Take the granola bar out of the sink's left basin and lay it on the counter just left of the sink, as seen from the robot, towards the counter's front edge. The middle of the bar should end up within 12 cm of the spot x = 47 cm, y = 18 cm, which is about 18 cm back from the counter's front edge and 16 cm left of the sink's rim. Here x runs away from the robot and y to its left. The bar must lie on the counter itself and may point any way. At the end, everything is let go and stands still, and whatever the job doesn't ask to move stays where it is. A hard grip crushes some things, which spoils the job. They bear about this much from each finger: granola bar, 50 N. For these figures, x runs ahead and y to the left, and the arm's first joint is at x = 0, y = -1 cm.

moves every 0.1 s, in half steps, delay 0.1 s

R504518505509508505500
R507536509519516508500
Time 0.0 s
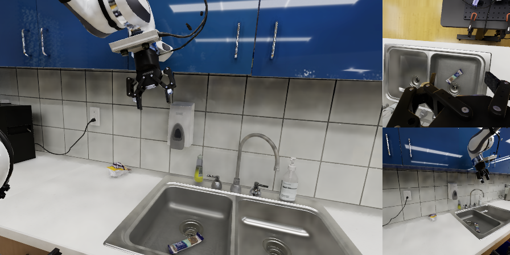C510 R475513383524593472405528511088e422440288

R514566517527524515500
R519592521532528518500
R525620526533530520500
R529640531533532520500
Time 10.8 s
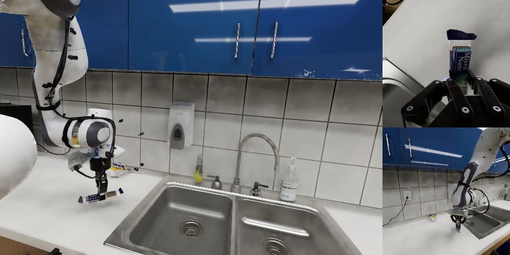C510 R417607413500600500443500582029e418455338

R447568524
R463566524
R477550523
R486536521
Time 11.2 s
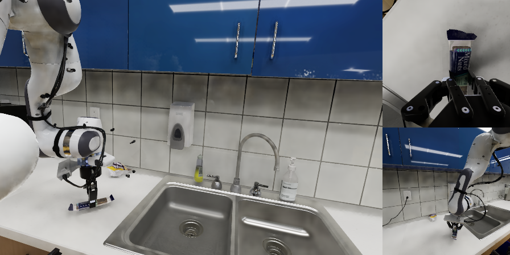C510 R408617414500600500443500582029e414460345

R489520519
R491508517
R490502516
R491500515
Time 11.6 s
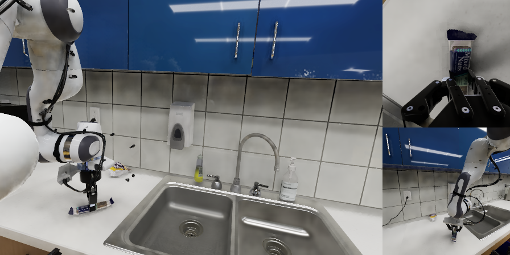C510 R408620415501600500443501582029e413463348

R490500513
R491500512
R492502509
R494502505
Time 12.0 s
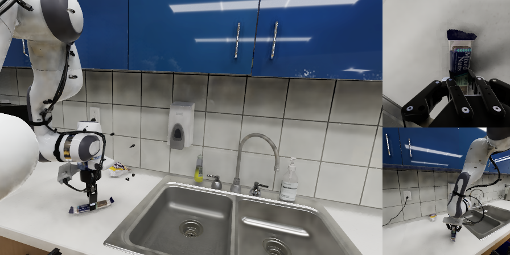C510 R408620416501600500443500582029e413463348

R496502501
hold
hold
hold
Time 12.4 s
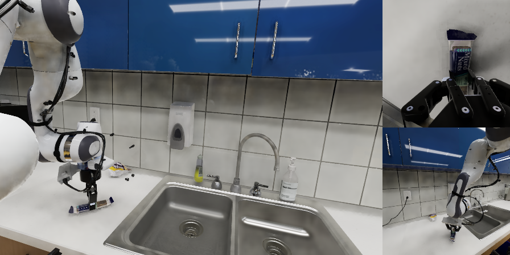C510 R407620417500600501444500583029e413464348

R500498497
hold
hold
hold
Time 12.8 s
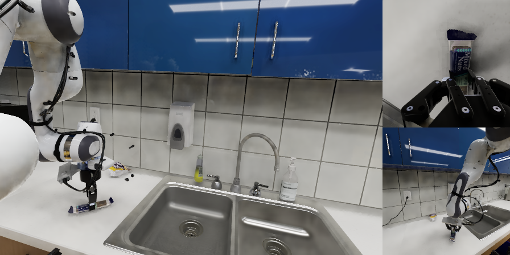C510 R407620416500600500444500583029e413464348

hold
hold
R502498499500498500540
R502496499500498500540
